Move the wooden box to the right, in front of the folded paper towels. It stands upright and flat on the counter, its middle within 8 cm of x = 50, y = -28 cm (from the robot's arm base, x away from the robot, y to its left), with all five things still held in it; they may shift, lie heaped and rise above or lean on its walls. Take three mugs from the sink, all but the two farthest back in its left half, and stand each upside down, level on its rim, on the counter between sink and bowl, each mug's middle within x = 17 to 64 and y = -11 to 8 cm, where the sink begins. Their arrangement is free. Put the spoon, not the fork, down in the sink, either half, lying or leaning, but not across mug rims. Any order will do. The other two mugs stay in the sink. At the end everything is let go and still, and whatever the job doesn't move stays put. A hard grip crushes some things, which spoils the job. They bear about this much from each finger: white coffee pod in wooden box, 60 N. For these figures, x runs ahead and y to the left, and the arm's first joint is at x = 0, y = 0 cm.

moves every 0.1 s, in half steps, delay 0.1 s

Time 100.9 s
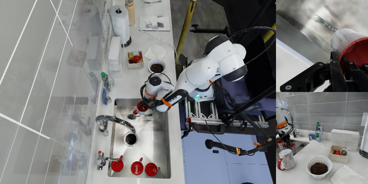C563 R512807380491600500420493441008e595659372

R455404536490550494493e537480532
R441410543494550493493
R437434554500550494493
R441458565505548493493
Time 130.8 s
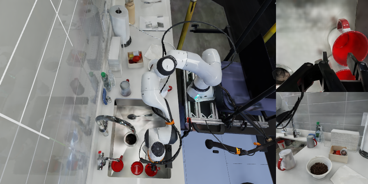C563 R522820278500600493493493401038e533718396

R489582489
R490590481
R494590474e501552466
R498574473494500500500e501544472
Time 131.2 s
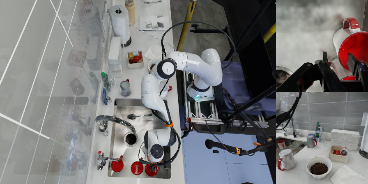C563 R520828280500600496492496400038e533720394

R499558476494500500500
R500538478494500500500
R499528480494500500500
R501524483494500500500
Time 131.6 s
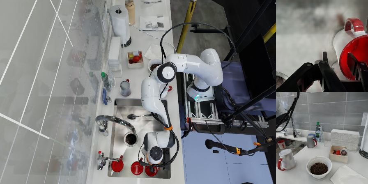C563 R520835279500600496492496400038e533722390

R502524486494500500500
R505524487494500500462
R506522485492498499462
R506522485492498499465
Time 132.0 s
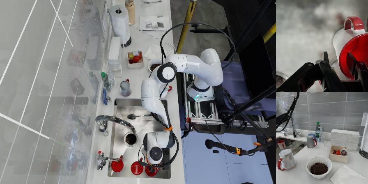C563 R520835278499600497492497400031e533722390

R506522485492498499474e499518497
R506520490494500498483e499516497
R504516495498500499490
R506518500501500498491
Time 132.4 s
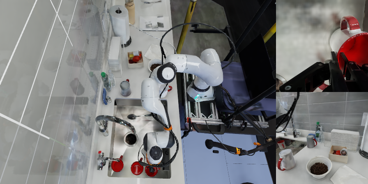C563 R519835277499600493492493401009e533723390

R506518500501500498491
R506518500
R506518500
R506518500
R506518500
R527506507501496498491
R546496514501492498491
R551462549501478498491
R551430586503464499492
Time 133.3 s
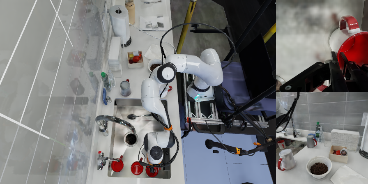C563 R521835276500600493494493400009e533722391

R541398621503454499492
R522402604501466503492
R518388613503464503492e517388606
R527382619505460504492e530378607
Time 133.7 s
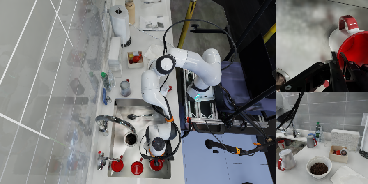C563 R526827287503600491512491401008e532717403

R535370627506452502492
R530394601507466505492
R531394610507464505492
R533392615507460505492
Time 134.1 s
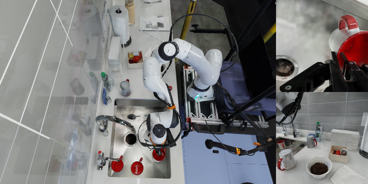C563 R528814300504599491532490406008e535706418

R531382629507452503492
R524406605507464503492
R520410614507462503492e574416595
R514428609506462502492e573430586
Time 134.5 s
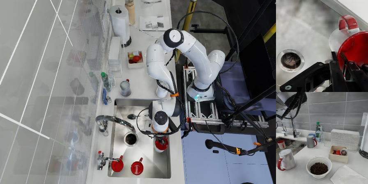C563 R530800314505600492550490414008e541698433

R507432611506458502492
R500440606507462505492
R493452603505460504492
R489460601506460502492
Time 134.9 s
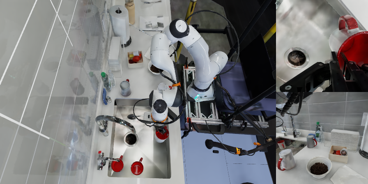C563 R529793328506600493566491426008e549694445

R489466591504462502492
R485470589504462502492
R481472588503462499492
R481474583501464498492
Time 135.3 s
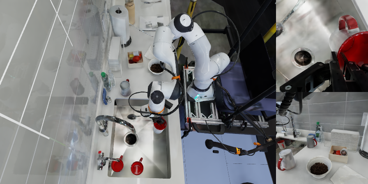C563 R525791342505600496580494440008e556693455

R479476584499462497492e556500558
R478474586499462497492e559502557
R480474585499462497492
R480474587501462498492
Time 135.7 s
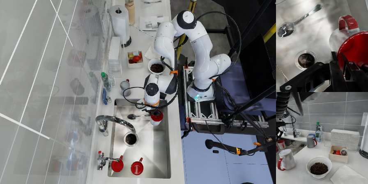C563 R520791354506600498590494456008e563694462

R480474587499460497492
R480474580498462499492
R475474583498462499492
R470472585500462500492
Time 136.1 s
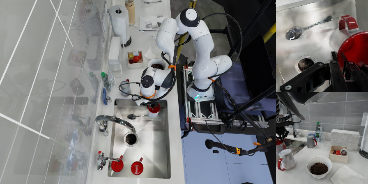C563 R515791367507600499596493474008e569696469

R469472582499464502492e549504533
R463472584499462502492
R462472588501460503492
R463474586501462503492
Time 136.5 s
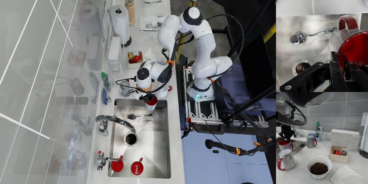C563 R511791379508600499599492493008e575698473

R460474587501462503492
R458474587500462504492
R460474583500464504492
R471476560500474504492
